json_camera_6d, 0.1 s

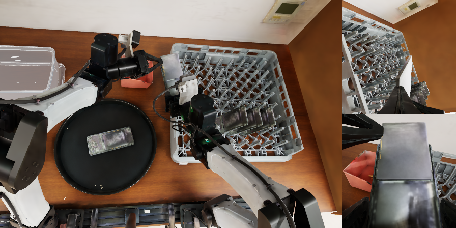R 21 -85 671, -31 -72 63, 95 -25 19, 73. L -40 -168 657, 83 -27 48, 49 -4 -87, 1. Camera 760, 15 -39 -91
{"right": {"position": [0.021, -0.085, 0.671], "rotation": [-0.018, -0.654, -0.756, 0.950, -0.246, 0.190], "gripper": 0.073}, "left": {"position": [-0.040, -0.168, 0.657], "rotation": [-0.254, -0.962, -0.100, 0.491, -0.039, -0.870], "gripper": 0.001}}

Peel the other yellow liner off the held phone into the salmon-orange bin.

{"right": {"position": [0.018, -0.083, 0.672], "rotation": [-0.021, -0.656, -0.754, 0.947, -0.254, 0.195], "gripper": 0.054}, "left": {"position": [-0.048, -0.164, 0.656], "rotation": [-0.338, -0.935, -0.107, 0.487, -0.076, -0.870], "gripper": 0.000}}
